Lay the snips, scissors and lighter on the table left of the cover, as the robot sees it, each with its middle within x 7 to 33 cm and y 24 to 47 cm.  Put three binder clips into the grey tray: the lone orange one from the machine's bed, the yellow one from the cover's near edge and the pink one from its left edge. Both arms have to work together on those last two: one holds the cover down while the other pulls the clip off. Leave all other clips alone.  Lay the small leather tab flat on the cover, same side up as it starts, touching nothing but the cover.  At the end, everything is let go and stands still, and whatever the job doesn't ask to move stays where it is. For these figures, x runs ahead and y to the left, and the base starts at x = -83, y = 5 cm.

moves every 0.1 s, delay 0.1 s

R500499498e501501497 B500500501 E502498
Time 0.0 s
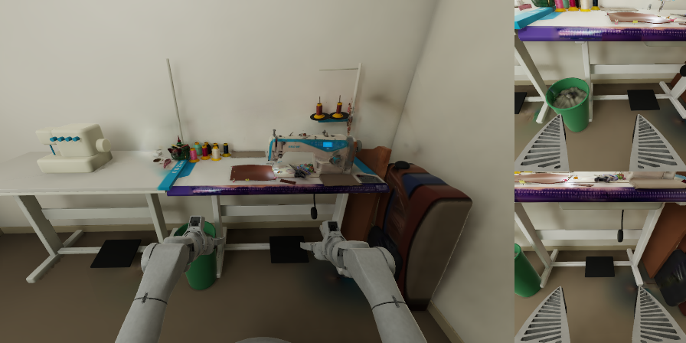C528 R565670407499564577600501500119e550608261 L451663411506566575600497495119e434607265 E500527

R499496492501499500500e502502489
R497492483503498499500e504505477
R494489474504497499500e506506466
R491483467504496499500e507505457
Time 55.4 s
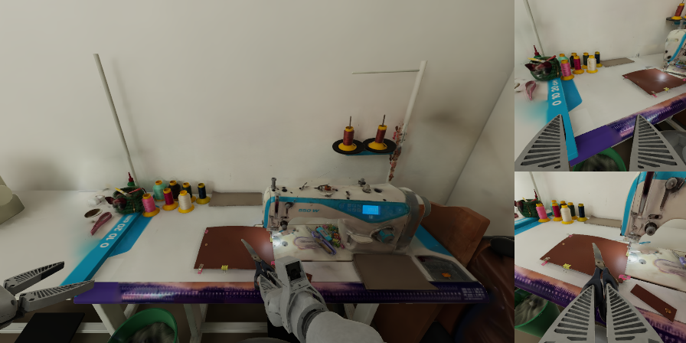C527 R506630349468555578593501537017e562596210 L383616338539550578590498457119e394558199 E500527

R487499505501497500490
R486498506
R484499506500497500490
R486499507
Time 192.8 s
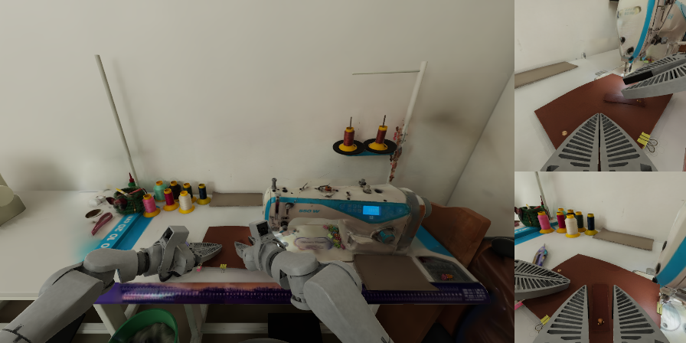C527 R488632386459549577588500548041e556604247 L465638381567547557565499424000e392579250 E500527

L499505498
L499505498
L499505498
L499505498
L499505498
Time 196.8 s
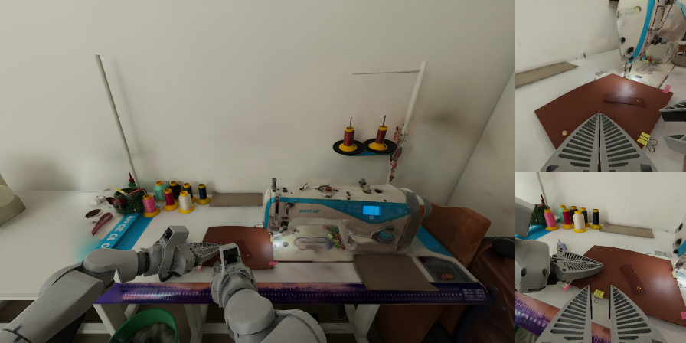C527 R475633363471552581594501533030e542599227 L465638381567547557565499424000e392579250 E500527

R497501497e503500499 L499505498e500500501
R498501497 L499505498
R496500497501501500500 L499505498
R497499498 L500505498
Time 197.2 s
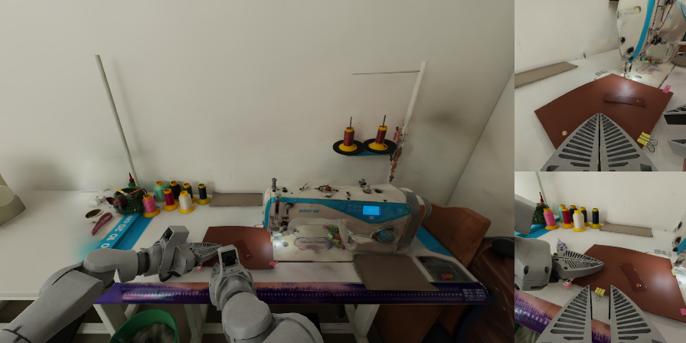C527 R475633362472551581595500532030e542599226 L465638381567547557565499424000e392579250 E500527

R498500498 L499505498
L499505498
L499505498
L499505498
L500505498
L499505498
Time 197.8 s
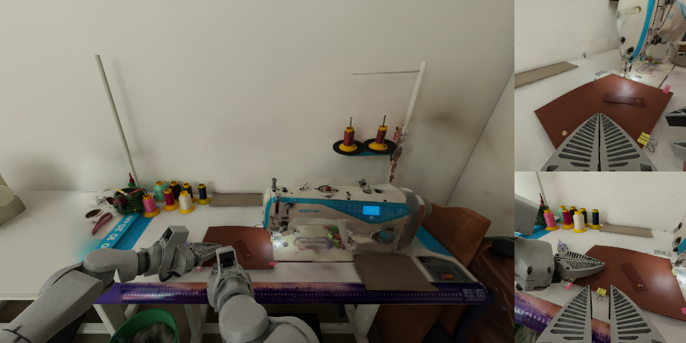C527 R475633361472551581595500532030e541599226 L465638381567547557565499424000e392579250 E500527

L499505498
L499505498
L499505498
L499505498
L500505498
L500505498
R500504502499500500492 L499505498
R499506503499500500492 L499505498
R500506504500500500494 L499505498
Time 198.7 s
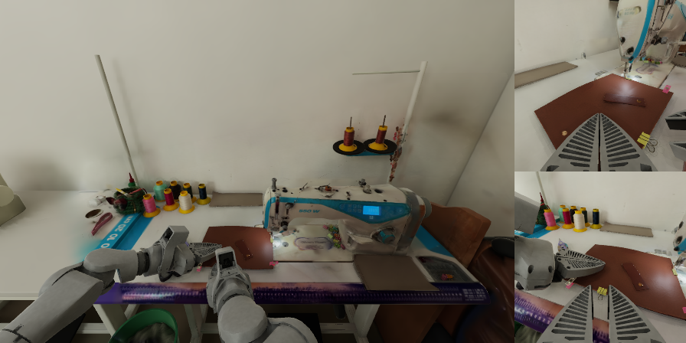C527 R474634361473552581595500532022e541599226 L465638381567547557565499424000e392579250 E500527

R499505505 L499505498
R500505505 L499505498
R500503503 L499505498
R499503503 L500505498
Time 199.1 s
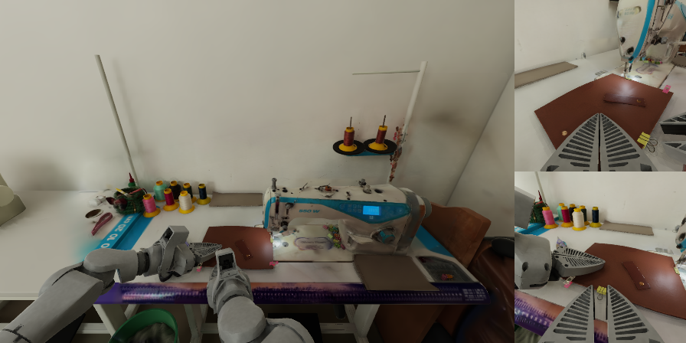C527 R474636362473551581595500532020e541599226 L465638381567547557565499424000e392579250 E500527

R499504503 L499505498
R499505503 L499505498
R500504503 L499505498
R500503503 L499505498
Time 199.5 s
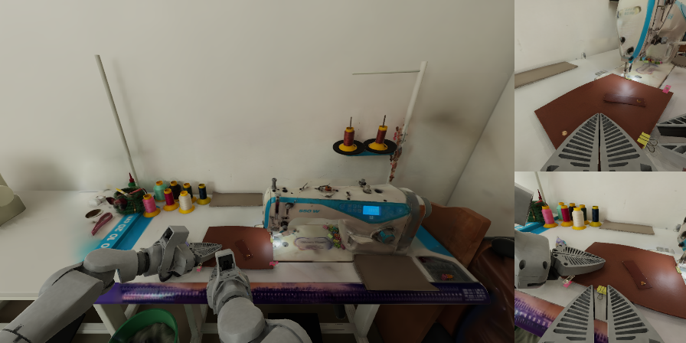C527 R474637363473551581595500532020e541599227 L465638381567547557565499424000e392579250 E500527

R499504503 L499505498
R499505502 L499505498
R499505502 L499505498
R500504502 L499505498
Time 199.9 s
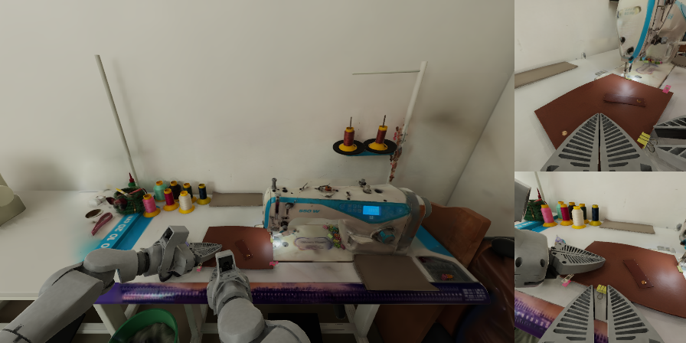C527 R474639363473551582595500532020e542599227 L465638381567547557565499424000e392579250 E500527

R500504502 L499505498
R500505502 L499505498
R499503502 L499505498
R499502502 L499505498
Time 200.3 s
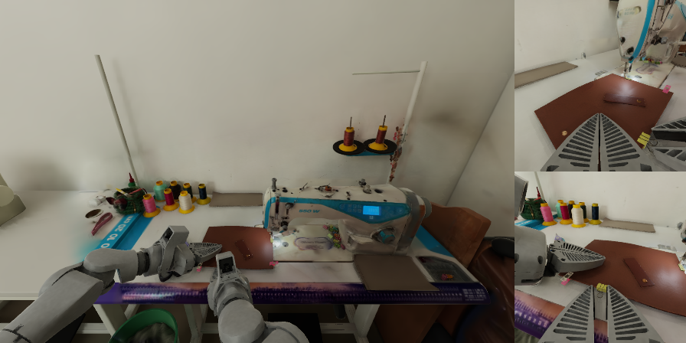C527 R474640363473551582595500532020e542599227 L465638381567547557565499424000e392579250 E500527

L499505498
R499500501499499501492 L499505498
R500500501499499501492 L499505498
R500500501500500500490 L499505498
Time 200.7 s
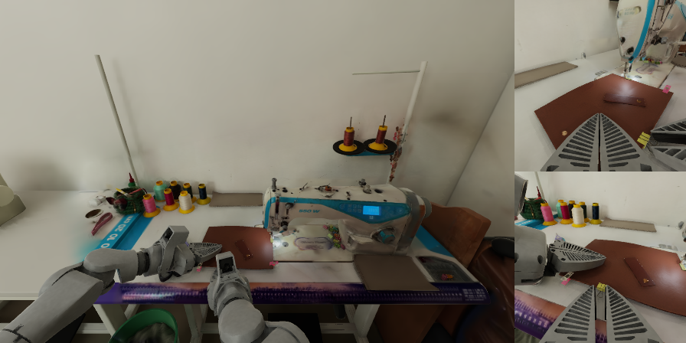C527 R474640364472551581595501532012e542600227 L465638381567547557565499424000e392579250 E500527

R500501500500500500491 L499505498
R500501501500500500494 L499505498
R500500501500500500495 L499505498
R500500500500500500495 L499505498
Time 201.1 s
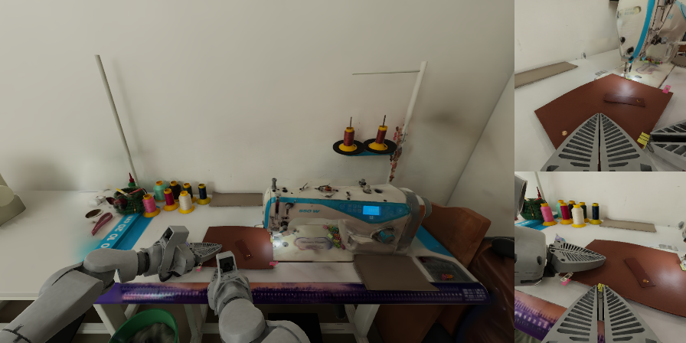C527 R474640364472551581595501532007e542600227 L465638381567547557565499424000e392579250 E500527

L499505498
L499505498
L499505498
L499505498
L499505498
L500505498
L500505498
L499505498
L499505498
L499505498
L499505498
L499505498
L499505498
R501501498 L499505498
R501501496 L499505498
R500501496 L499505498
R500501495 L499505499
R500501494 L498505499
R499501494 L498505499
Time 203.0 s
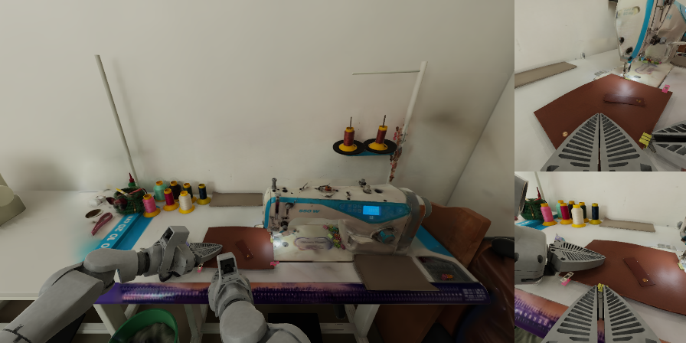C527 R474640363472551581595501532007e543599226 L466638381567547557565499424000e392579250 E500527

R499501494 L498505499
R500501495 L498505499
R500501495 L498505499
R501501495 L498505500
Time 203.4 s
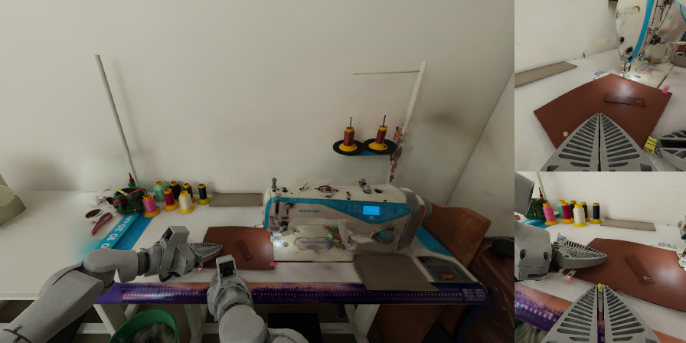C527 R474640360472551581595501532007e544599225 L466638381567548557565499424000e392579250 E500527

R501497495 L498505500
R501497497e504501500 L498505499e500500501
R501497495 L498505499
R500498497 L498505499
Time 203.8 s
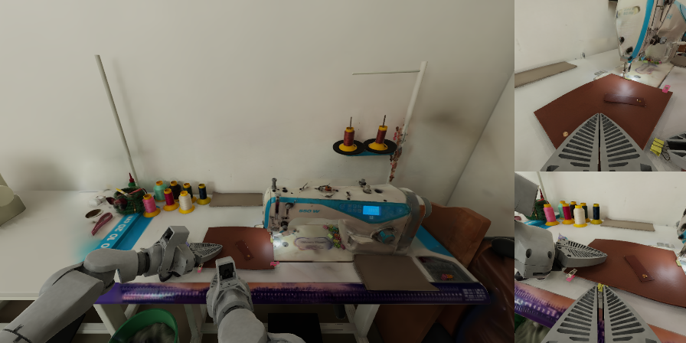C527 R474638359472551582595501532007e544599224 L466638381567548557565499424000e392579250 E500527

R499500498 L498505499
R499502498 L498505499
R499502499 L498505499
R500502499 L498505499
R500502499 L498505499
R500502499 L498505499
L498505499
L498505499
L498505499
L498505499
L498505499
L498505499
L498505499
L498505499
L498505499
R501495500 L498505499
R502489500 L499504499
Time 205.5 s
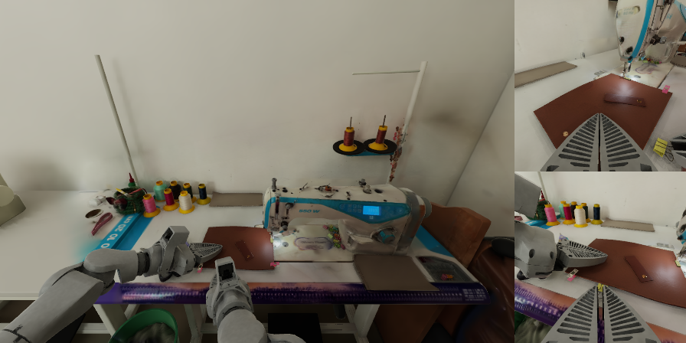C527 R474638358472551581595500532007e544599224 L466638381567547557565499424000e392579250 E500527

R503484501 L498505499
R502486501 L498505499
R506490501 L498505499
R511494501 L498505499
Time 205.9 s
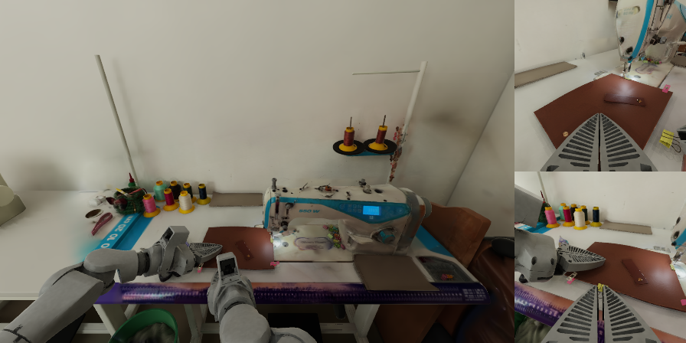C527 R477633358472551581595501532007e545599223 L466638381567547557565499424000e392579250 E500527

R515497501 L498505499
R515498501 L498505499
R515497501 L498505499
R510498500 L498505499
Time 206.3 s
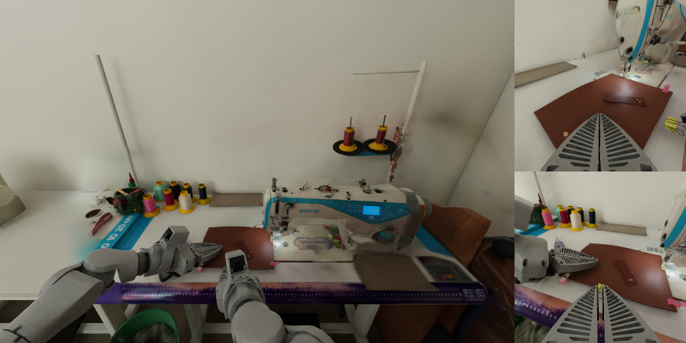C527 R482632358472551581595500532007e547600223 L466638381567547557565499424000e392579250 E500527

R509499500 L498505499
R512500500 L498505499
R515499500 L498505499
R515499500 L498505499
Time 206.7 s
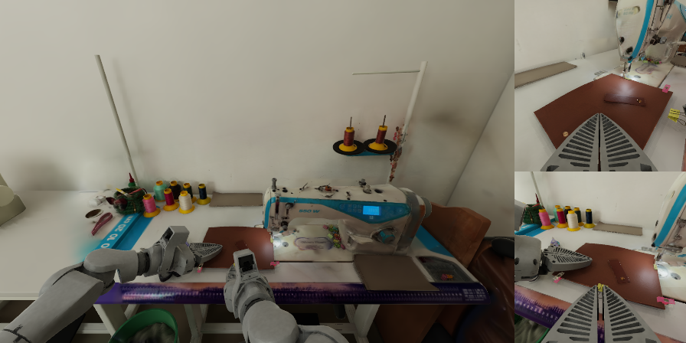C527 R487632358472551581595500532007e550600221 L466638381567547557565499424000e392579250 E500527

R515499500500501500493 L498505499
R515499500 L498505499
R515499500 L498505499
R513499500 L498505499
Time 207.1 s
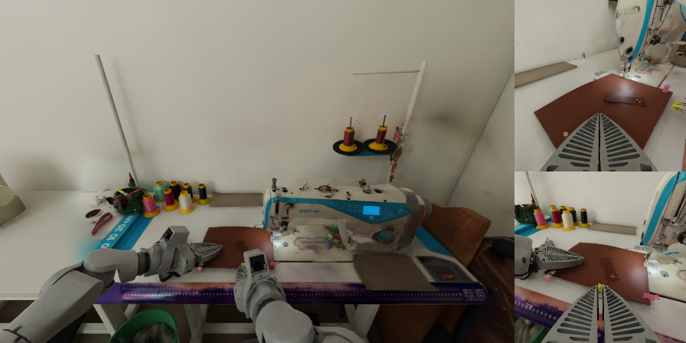C527 R493632358473551582595500531007e554600220 L466638381567547557565499424000e392579250 E500527

R513499500 L498505499
R514499500 L498505499
R515499500 L498505499
R514500500 L498505499
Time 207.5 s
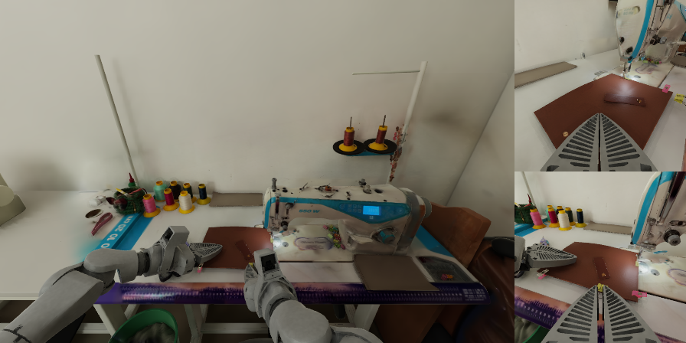C527 R498631358473551582595500531007e557600219 L466638381567547557565499424000e392579250 E500527

R514499500 L498505499
R514499500 L498505499
R515499500 L498505499
R513499500500501501493 L498505499
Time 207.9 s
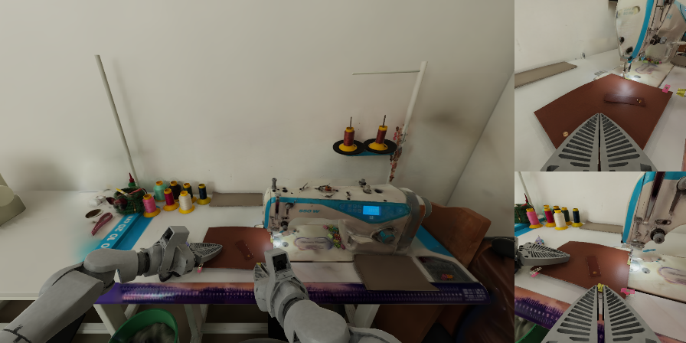C527 R504631358473551582595500531007e560599217 L466638381567547557565499424000e392579250 E500527

R512498500 L498505499
R513497501 L498505499
R514497502 L498505499
R514497501 L498505499
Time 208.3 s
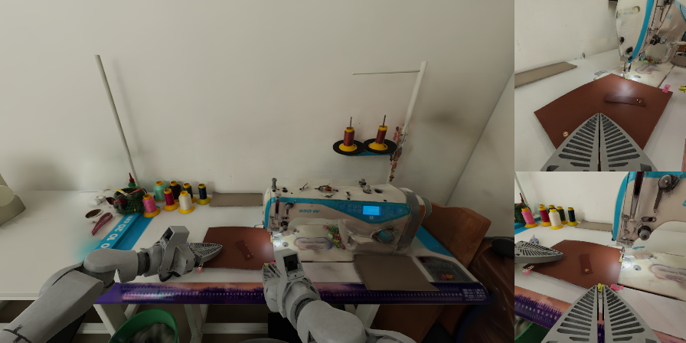C527 R510632358474552582595501530007e563599216 L466638381567547557565499424000e392579250 E500527

R514496501 L498505499
R514496501 L498505499
R513497501 L498505499
R512497501 L498505499
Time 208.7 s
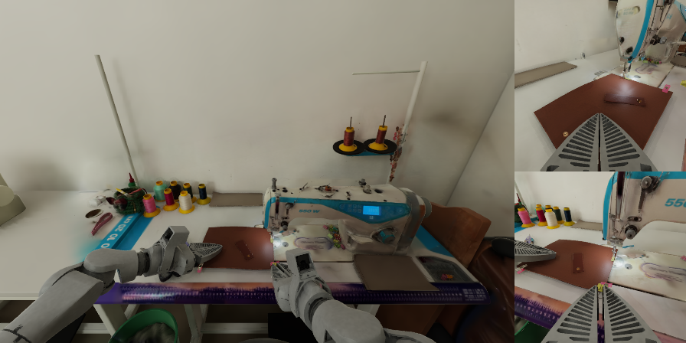C527 R516631358474552582595501530007e566598215 L466638381567547557565499424000e392579250 E500527

R512497501 L498505499
R513496501 L498505499
R513496501501501500493 L498505499
R513496501 L498505499
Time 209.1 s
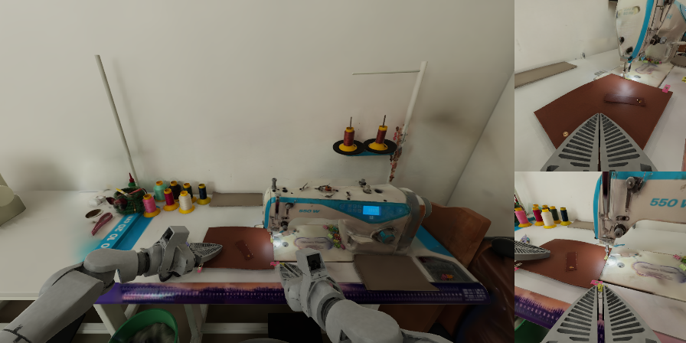C527 R522631358475552582596501529007e569597213 L466638381567547557565499424000e392579250 E500527

R514497501 L498505499
R514497501 L498505499
R514497501 L498505499
R512496501 L498505499
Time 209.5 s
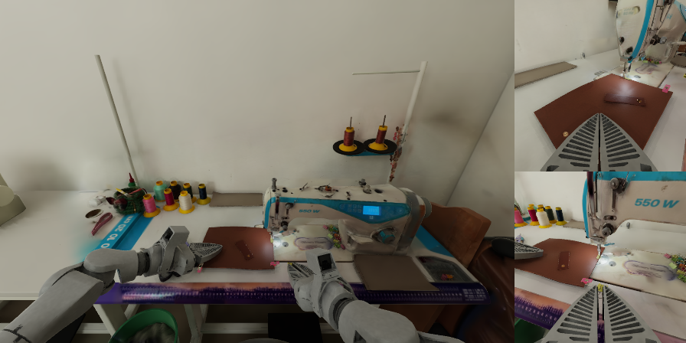C527 R529631358475552582596500529007e572596211 L466638381567547557565499424000e392579250 E500527

R511496501 L498505499
R512496501 L498505499
R513497501 L498505499
R513497501 L498505499
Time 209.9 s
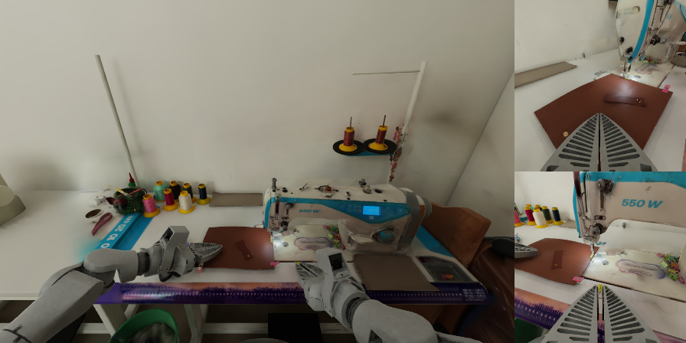C527 R533631358475552582596500529007e574595210 L466638381567547557565499424000e392579250 E500527

R514496501 L498505499
R514496501 L498505499
R513497501500501501493 L498505499
R511497501 L498505499
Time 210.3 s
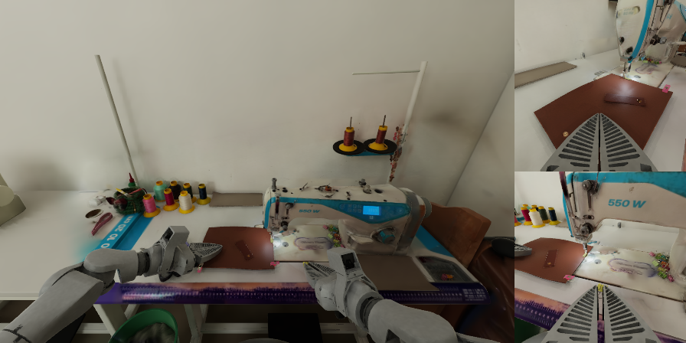C527 R540630358476552582596501528007e576594209 L466638381567547557565499424000e392579250 E500527

R511497501 L498505499
R513498501 L498505499
R514497501 L498505499
R514497501 L498505499
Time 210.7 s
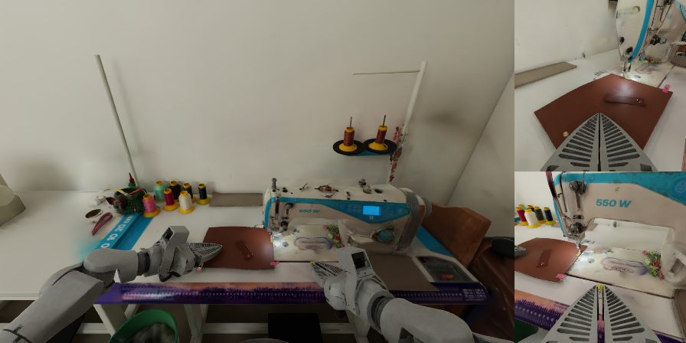C527 R545630358476552582596501528007e577593208 L466638381567547557565499424000e392579250 E500527

R513498501 L498505499
R513498501 L498505499
R514498501 L498505499
R512498501 L498505499
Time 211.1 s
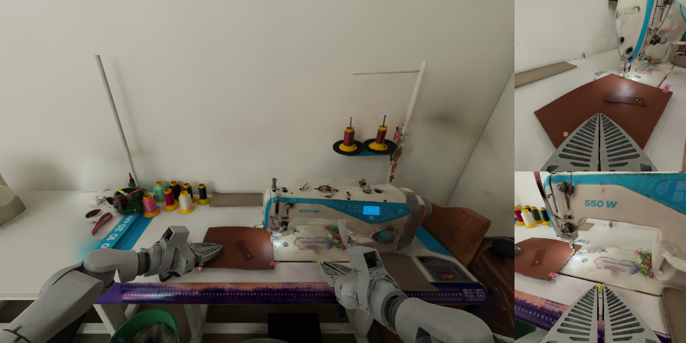C527 R552629358476552582596501528007e579592207 L466638381567547557565499424000e392579250 E500527

R512499501 L498505499
R513498501 L498505499
R514498501501501500493 L498505499
R513498501 L498505499
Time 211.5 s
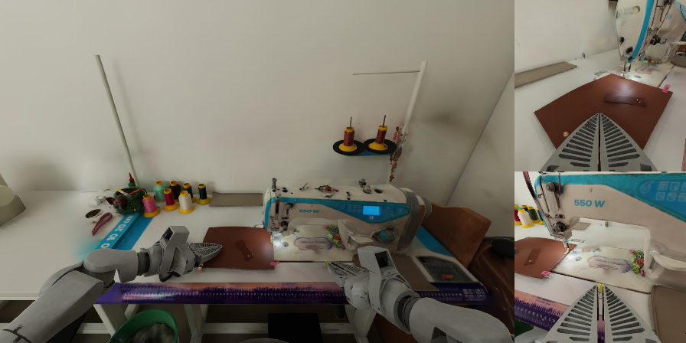C527 R557629358476552582596501527007e581591206 L466638381567547557565499424000e392579250 E500527

R514498501 L498505499
R514498501 L498505499
R514499501 L498505499
R512499501 L498505499
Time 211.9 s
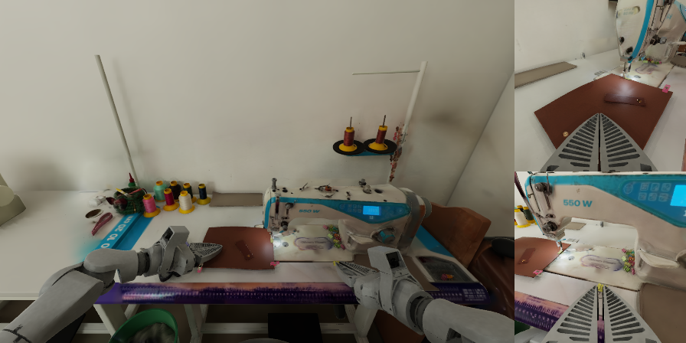C527 R563629358477552583596501526007e582590205 L466638381567547557565499424000e392579250 E500527

R512498501 L498505499
R513498501 L498505499
R514498501 L498505499
R514498501 L498505499
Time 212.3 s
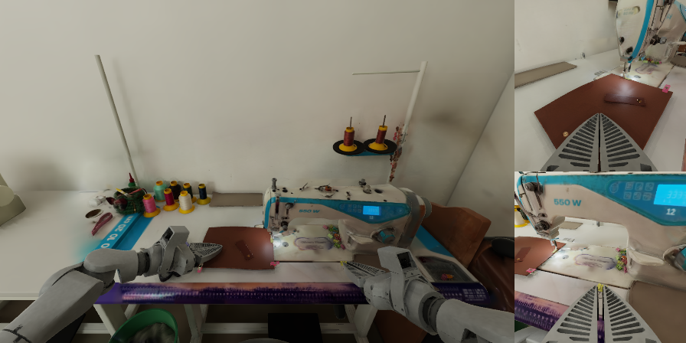C527 R568629358477552582596501526007e584589205 L466638381567547557565499424000e392579250 E500527

R514498501 L498505499
R514499502 L498505499
R514499502 L498505499
R513498501500501500493 L498505499
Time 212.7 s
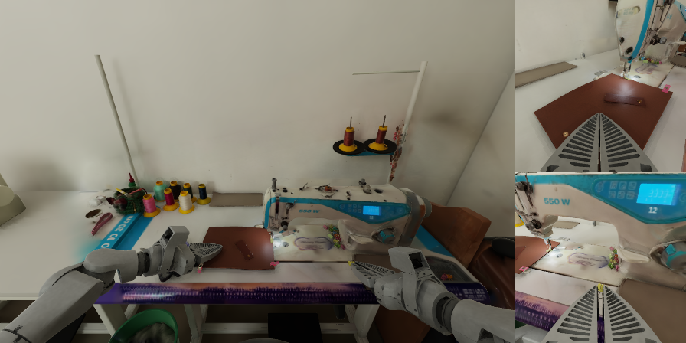C527 R574630358477552582596501526007e585588205 L466638381567547557565499424000e392579250 E500527

R513498501 L498505499
R513499501 L498505499
R514500501 L498505499
R514499501 L498505499
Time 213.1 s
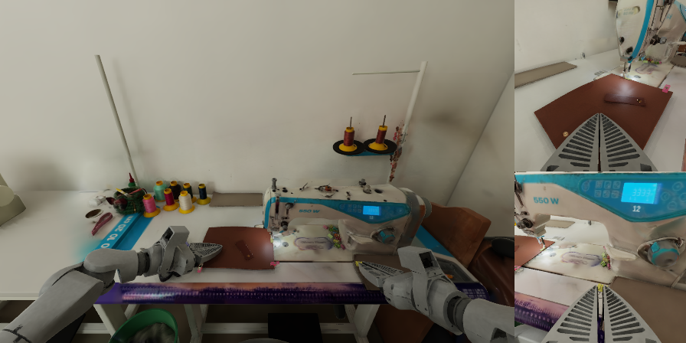C527 R580630358478552582597501525007e587588205 L466638381567547557565499424000e392579250 E500527

R514498501 L498505499
R514498501 L498505499
R514498501 L498505499
R513499501 L498505499
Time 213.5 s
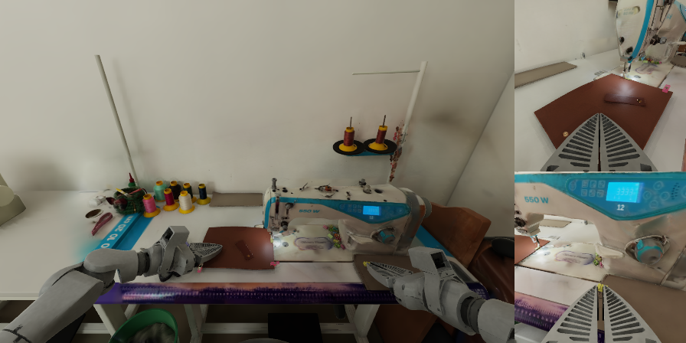C527 R586630358478552582597501525007e589587205 L466638381567547557565499424000e392579250 E500527

R513499502 L498505499
R514498502 L498505499
R514498502501501500493 L498505499
R514498502e500501501 L498505499
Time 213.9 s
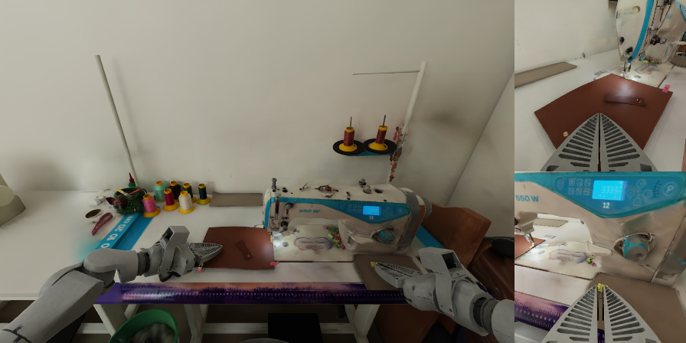C527 R591630358478552583597501525007e590587206 L466638381567547557565499424000e392579250 E500527

R514498501 L498505499
R516497502 L498505499
R516497503 L498505499
R514497503 L498505499
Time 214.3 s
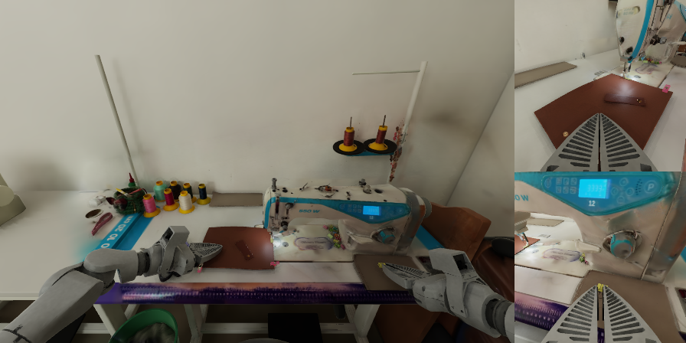C527 R597631358479552583597501524007e591586206 L466638381567547557565499424000e392579250 E500527

R513497503 L498505499
R513496503 L498505499
R514496503 L498505499
R515496503 L498505499
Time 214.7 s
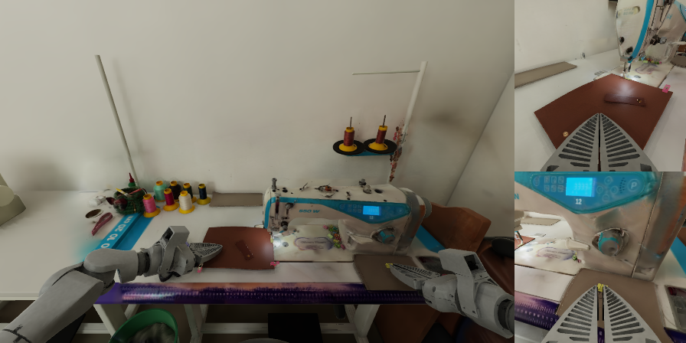C527 R603631358479552583597501524007e593586207 L466638381567547557565499424000e392579250 E500527

R515497503 L498505499
R514496503 L498505499
R514496503 L498505499
R513496503 L498505499
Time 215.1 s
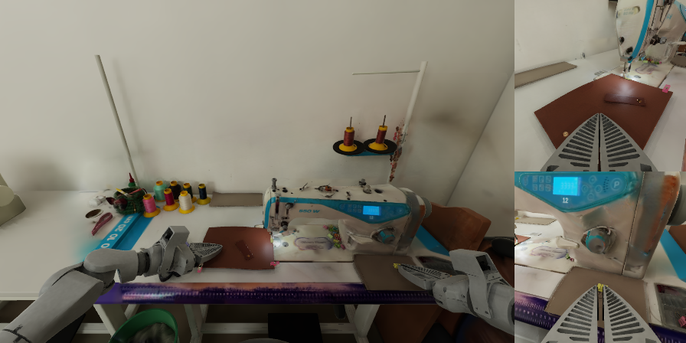C527 R609631358479552583597501524007e595585208 L466638381567547557565499424000e392579250 E500527

R513496503501501500493 L498505499
R514496503 L498505499
R514497503 L498505499
R515497503 L498505499
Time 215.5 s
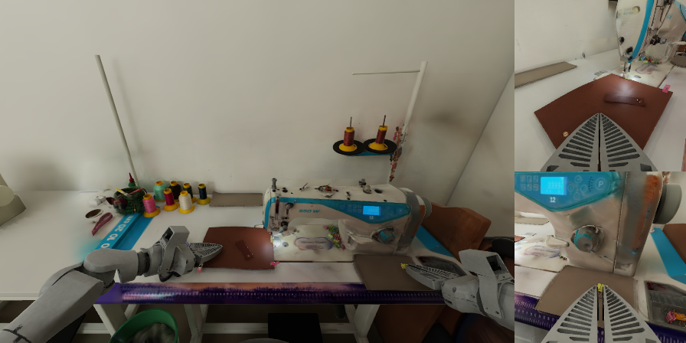C527 R615632358480552583597502523007e596585209 L466638381567547557565499424000e392579250 E500527

R515496504 L498505499
R515496503 L498505499
R514495503 L498505499
R513496503 L498505499
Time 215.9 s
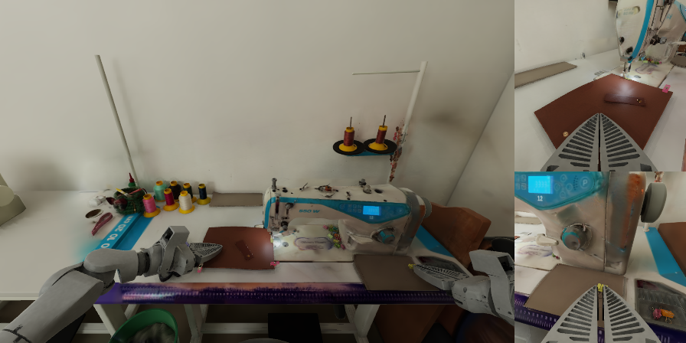C527 R621632358480552583597502523007e598585210 L466638381567547557565499424000e392579250 E500527

R513496504 L498505499
R514496503 L498505499
R515496503 L498505499
R515496503 L498505499
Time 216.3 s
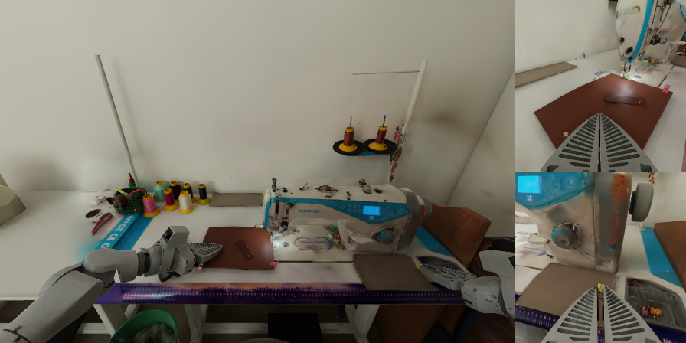C527 R626632358480552583597502523007e600584212 L466638381567547557565499424000e392579250 E500527

R515496503502500499493 L498505499
R515496503 L498505499
R516497503 L498505499
R511496503 L498505499
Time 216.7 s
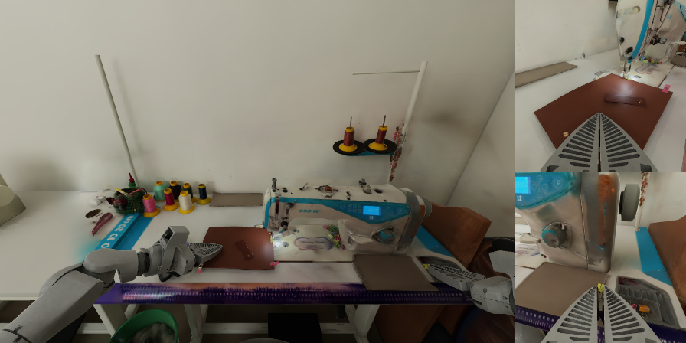C527 R632632358480552583597502522007e601584213 L466638381567547557565499424000e392579250 E500527

R511497503 L498505499
R513499503 L498505499
R515500503501501499493 L498505499
R514499503 L498505499
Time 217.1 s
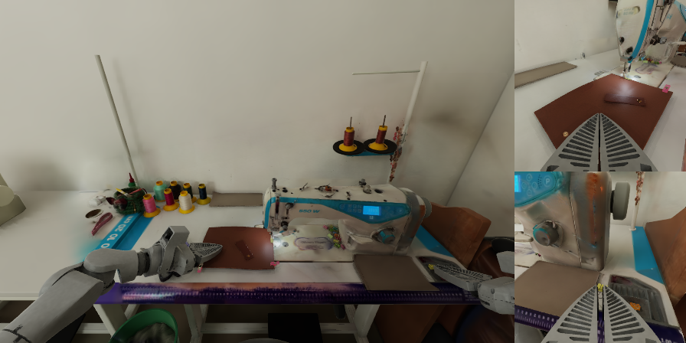C527 R636633358480552583598502522007e603584215 L466638381567547557565499424000e392579250 E500527

R513499502 L498505499
R509498502 L498505499
R506500503 L498505499
R504503503 L498505499
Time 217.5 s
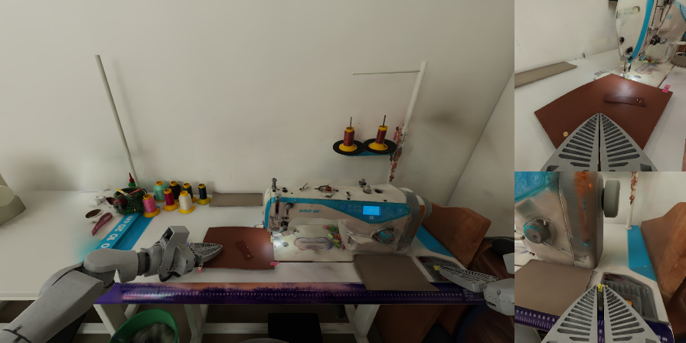C527 R640634358481551584598502521007e603584216 L466638381567547557565499424000e392579250 E500527

R502505502 L498505499
R502505502 L498505499
R502505502 L498505499
R501504502 L498505499
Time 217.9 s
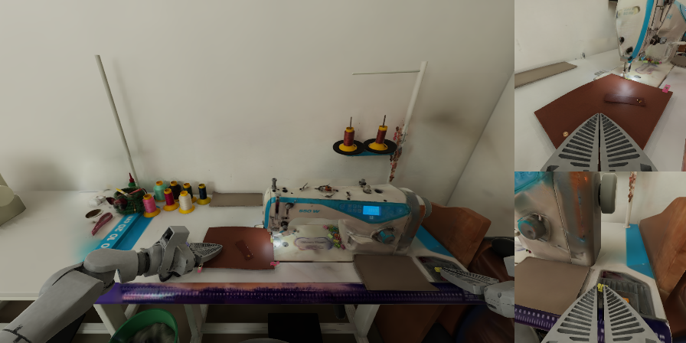C527 R641637358481551584598501521007e603584217 L466638381567547557565499424000e392579250 E500527

R501503502 L498505499
R501503502 L498505499
R500501503 L498505499
R499501503 L498505499
